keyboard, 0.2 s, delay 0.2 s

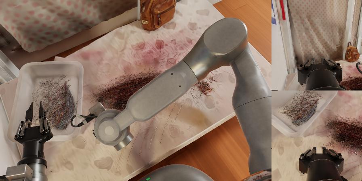R -125 855 263, -22 93 28, 75 -2 66, 19. L -291 617 259, -20 18 96, 98 0 20, 24. Camera 934, 0 90 44, 100 0 0

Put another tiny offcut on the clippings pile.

R> a20 f24 s9 k1
